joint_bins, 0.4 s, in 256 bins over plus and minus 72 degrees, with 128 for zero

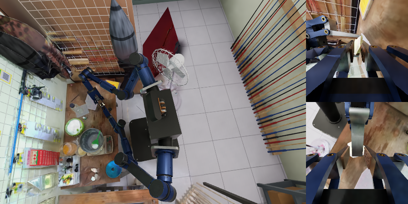R joints 158 -126 -89 -47 111 -157, 421 -322 110, -16 39 -91, 90 43 3, 30. L joints -155 -123 28 61 -16 130, 418 -314 105, 41 -86 -29, -16 25 -95, 13. Camera 47 254 1516, -7 -34 -94, -98 19 0

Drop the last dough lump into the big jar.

128 128 128 128 128 128 180 128 128 128 128 128 128 39
